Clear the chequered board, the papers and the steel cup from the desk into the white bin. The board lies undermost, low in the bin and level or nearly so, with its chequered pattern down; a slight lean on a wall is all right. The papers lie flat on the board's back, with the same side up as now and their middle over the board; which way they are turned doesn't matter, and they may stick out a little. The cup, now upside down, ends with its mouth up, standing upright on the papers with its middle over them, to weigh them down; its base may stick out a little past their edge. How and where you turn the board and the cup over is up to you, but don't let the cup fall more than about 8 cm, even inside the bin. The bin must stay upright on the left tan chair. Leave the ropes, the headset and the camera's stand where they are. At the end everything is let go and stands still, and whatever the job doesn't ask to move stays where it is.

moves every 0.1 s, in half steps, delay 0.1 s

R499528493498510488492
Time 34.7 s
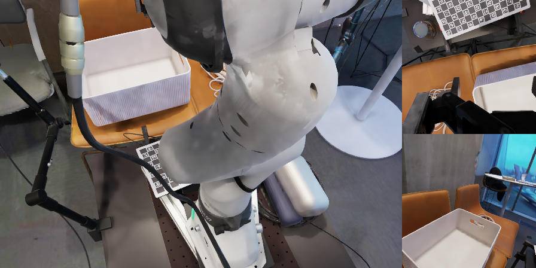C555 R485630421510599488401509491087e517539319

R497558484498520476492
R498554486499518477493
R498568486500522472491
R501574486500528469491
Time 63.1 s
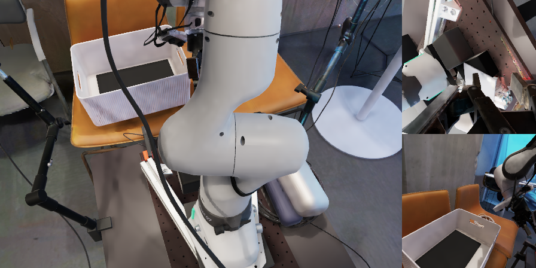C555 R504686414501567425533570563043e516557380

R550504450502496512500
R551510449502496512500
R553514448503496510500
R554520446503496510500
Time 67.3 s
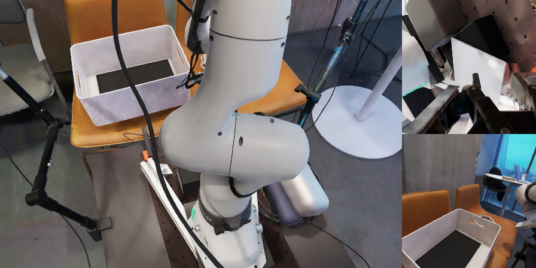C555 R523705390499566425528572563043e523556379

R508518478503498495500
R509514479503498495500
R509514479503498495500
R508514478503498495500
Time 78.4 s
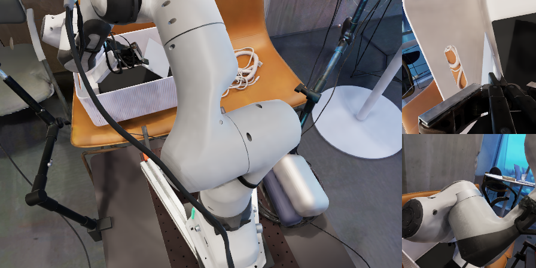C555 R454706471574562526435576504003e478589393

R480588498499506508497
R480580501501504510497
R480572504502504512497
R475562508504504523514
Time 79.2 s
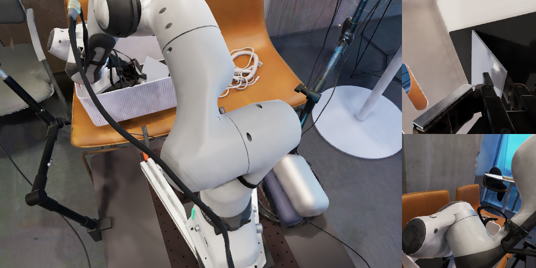C555 R448724471565572525425566506016e477599396

R492536494501502520495
R489540491501502517500
R482536491501502517524
R475532492500502516524
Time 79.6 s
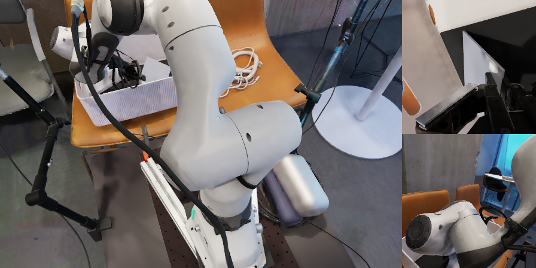C555 R448725472562574525422563507013e478599397

R471528493502502514523
R475518495501502510514
R472510500501502510505
R476508502501502507500
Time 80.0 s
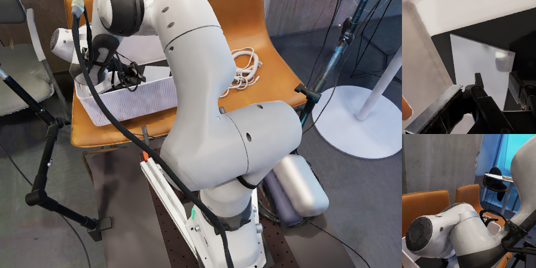C555 R445728471559576525420560507037e478599397

R480510501501502507500
R484512500500502506500
R489512499
R489512499
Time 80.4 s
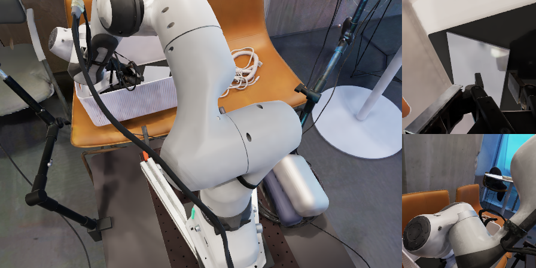C555 R444727471559577525420559507037e478600397

R490510498
R492510499
R494508500
R497506500
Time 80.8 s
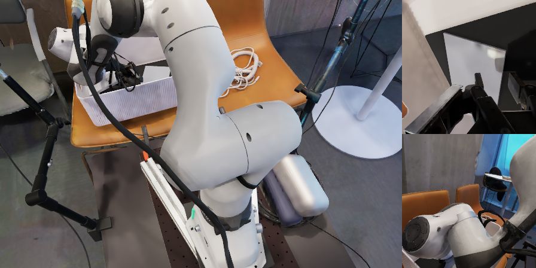C555 R443728471558577525419559507037e478600397

hold
hold
hold
hold
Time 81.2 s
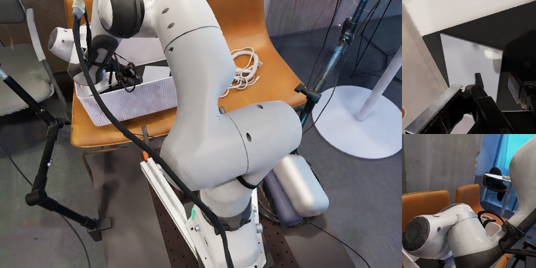C555 R442729471557578525419558507037e478601397

hold
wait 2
R508458494487506506500
R515418487475510513500
R541382484463514518500
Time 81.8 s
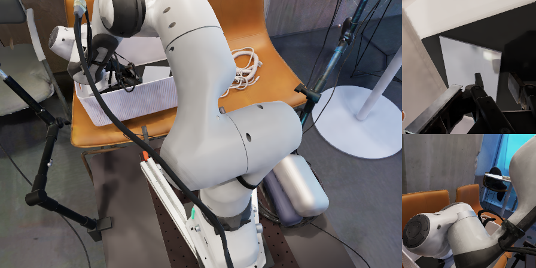C555 R442728470555581519417555508037e481598398

R567358480457514518500
R594360468455514517500
R608372454455512517500
R618392442455510517500
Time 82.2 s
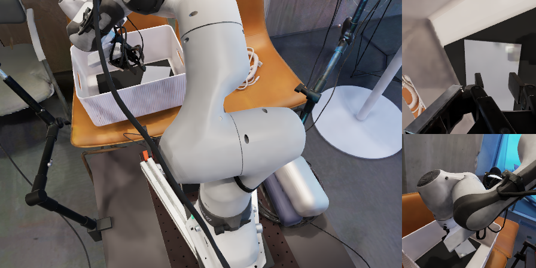C555 R449712470546589499412546507037e492590399

R623406435453510516500
R618422435458508515506
R607434438462508514506
R593444443466506513500
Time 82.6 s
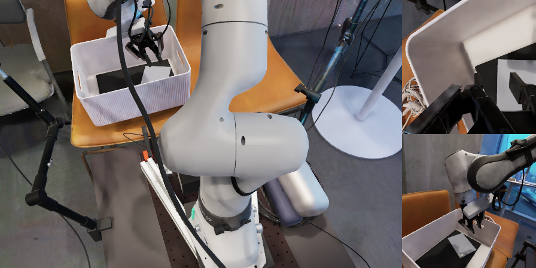C555 R465699464535590475407537506042e506580398

R589450444468506511507e545456475
R590452445468504511507e540462476
R590452448469504510505
R597454450469506510506
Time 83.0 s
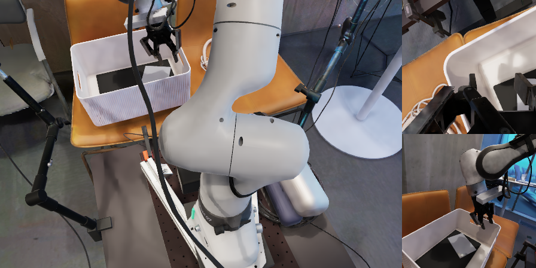C555 R477694458525588459405530507051e515576397

R599458450469506510506
R598460452469506510505
R598464452468506511507
R598466452468508511507
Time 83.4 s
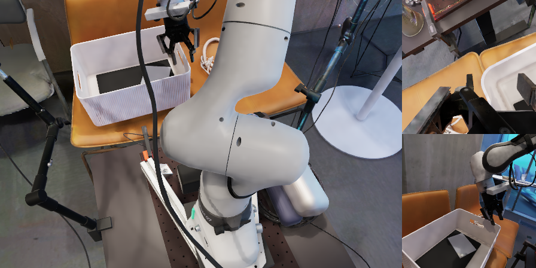C555 R490689453517582445403525508057e523575396

R593468455469508513507
R592470457469508513507
R593474458468508514507
R587478461469508516505
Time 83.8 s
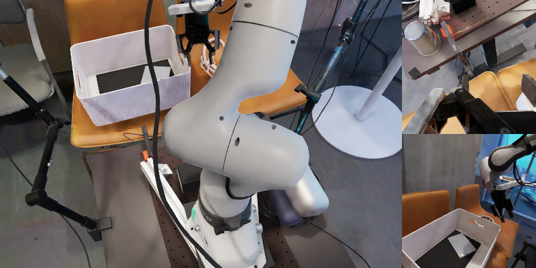C555 R504686446508574433403520510069e530575395

R587486461469510516507
R587494461467510517507
R584496460467510517505
R583502462467512517507
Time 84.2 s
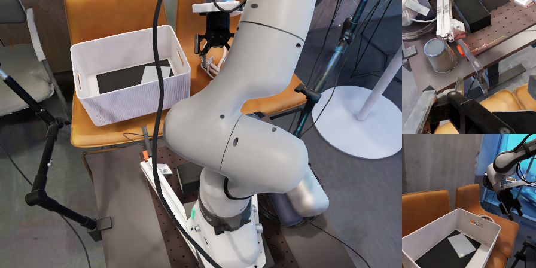C555 R517684440499563423402514514079e536578395

R583506462466512516507
R581508463467512517505e528560521
R578516463467512517500
R577522461467512517500
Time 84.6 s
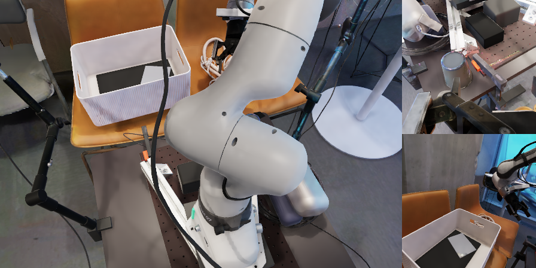C555 R529686434489550414402509519086e543585396

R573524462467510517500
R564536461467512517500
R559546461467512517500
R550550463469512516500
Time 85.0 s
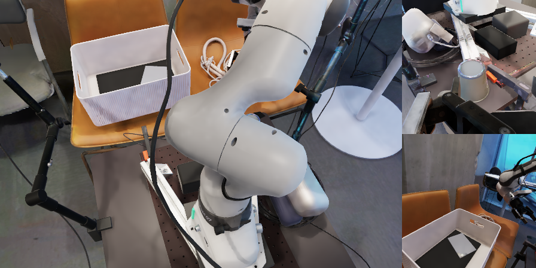C555 R540691427480536409403505523086e548594399

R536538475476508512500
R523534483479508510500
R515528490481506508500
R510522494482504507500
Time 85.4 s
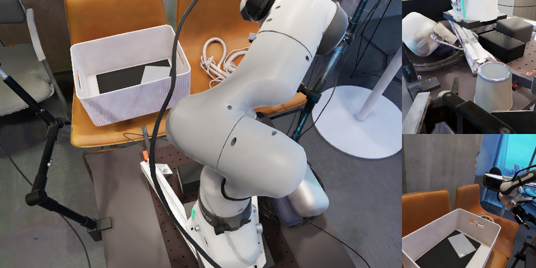C555 R545698421473523407404502528086e552606400

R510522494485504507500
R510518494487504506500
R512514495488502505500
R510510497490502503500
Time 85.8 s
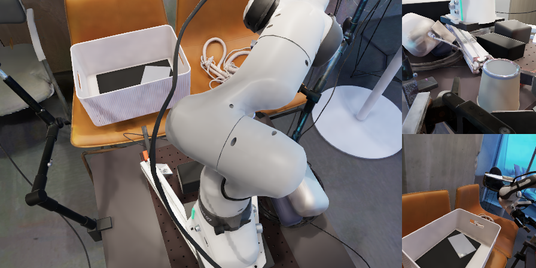C555 R545703419469516406405500531086e553615401

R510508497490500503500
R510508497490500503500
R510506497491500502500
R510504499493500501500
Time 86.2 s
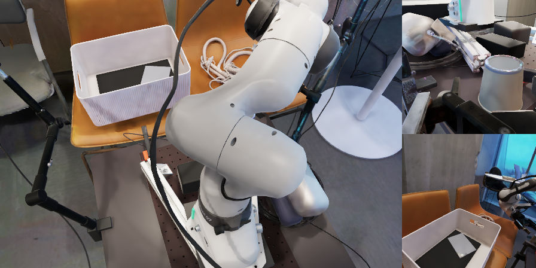C555 R545705418468513406405499532086e553619401

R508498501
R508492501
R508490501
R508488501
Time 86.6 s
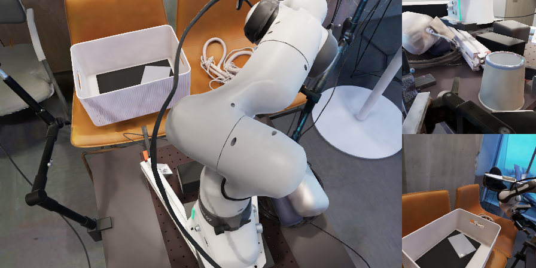C555 R545707418467512406406499533086e553622401

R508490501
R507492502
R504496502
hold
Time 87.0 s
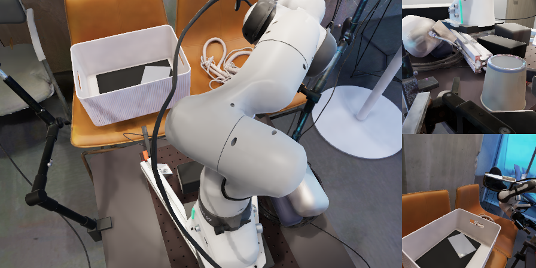C555 R546705418468511406405500533086e552622401

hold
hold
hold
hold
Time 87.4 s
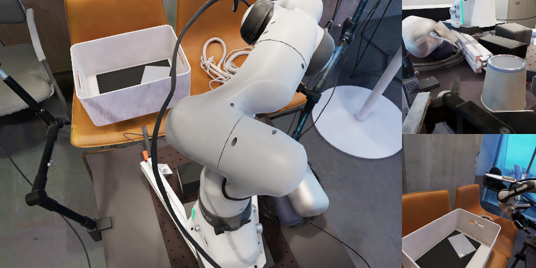C555 R546706418468510406405500532086e551623402

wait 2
R491502502500510500500
R484506506500520500500
R480510507500530500500
R478516508500534497500
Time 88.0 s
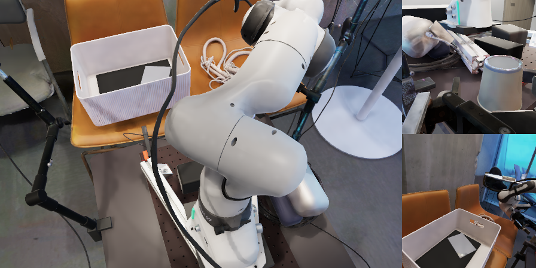C555 R545705419464510407407498536086e552623401

R474520491500526494500
R472522474499518493500
R473516471498508494500
R470508465498504494500
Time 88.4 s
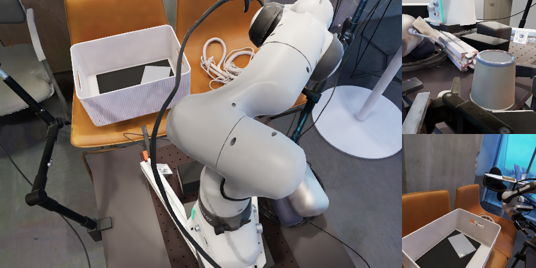C555 R543708418453509412412497547086e556623399

R472500466499500493500
R473496468501500492500
R478492471502500493500
R481490471502502493500
